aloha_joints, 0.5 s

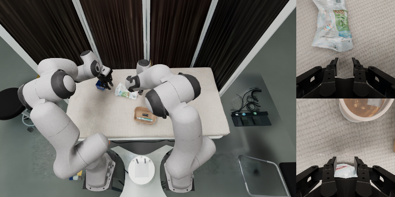R joints 33 26 -8 -121 14 148 72, 524 3 64, 0 7 -100, -97 22 2, 36. L joints 38 31 -34 -117 1 135 74, 558 248 77, -13 -30 -94, -92 38 0, 27. Camera -129 -46 1130, 48 0 -87, 1 -100 1
[0.658, 0.549, -0.585, -2.048, 0.009, 2.349, 1.287, 0.32, 0.581, 0.459, -0.137, -2.119, 0.242, 2.591, 1.264, 0.42]

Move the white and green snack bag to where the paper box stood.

[0.608, 0.643, -0.546, -2.020, 0.044, 2.416, 1.263, 0.32, 0.578, 0.540, -0.125, -2.094, 0.267, 2.666, 1.256, 0.42]
